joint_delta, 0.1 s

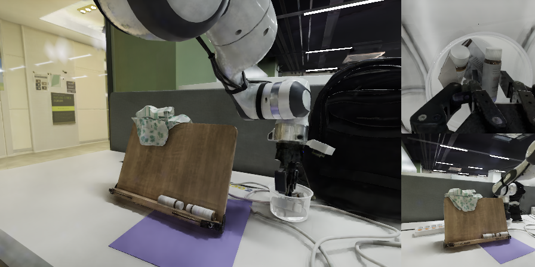R joints -33 69 20 -53 -23 107 -91, 667 -301 42, -20 0 -98, -95 23 20, 36. Camera 85 -328 298, 88 45 -12, 46 -89 2

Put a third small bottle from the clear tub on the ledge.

R491488502469501527511501
